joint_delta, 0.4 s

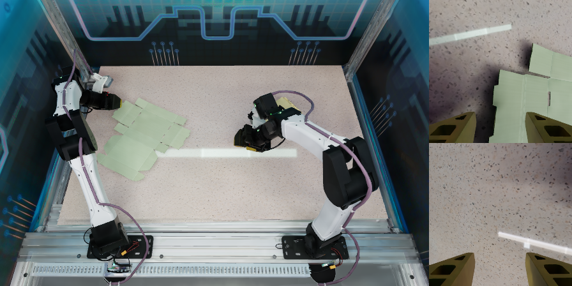R joints 24 100 69 -39 -22 31, 324 -89 83, 12 48 -87, -1 -87 -49, 39. L joints 22 148 131 -62 39 31, 537 404 40, 37 -52 -77, -33 -85 42, 40. Camera -167 7 946, 50 0 -86, 0 -100 0

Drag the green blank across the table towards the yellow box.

R500500500500500500501 L490479421549512496499
